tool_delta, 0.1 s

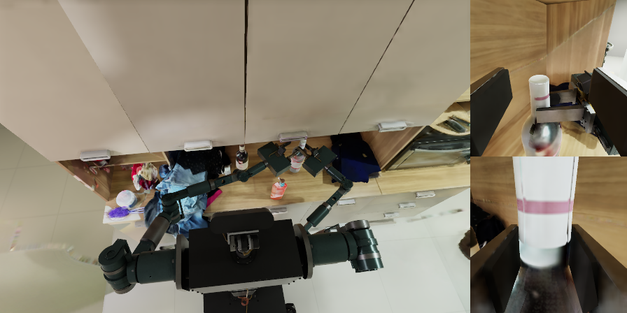R 322 1135 712, -65 2 76, 76 -3 65, 30. L 252 1053 658, 84 0 54, 54 0 -84, 55. Camera 1393, -2 86 50, 100 2 0

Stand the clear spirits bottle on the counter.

R500503501500500504470 L498499500500499500501
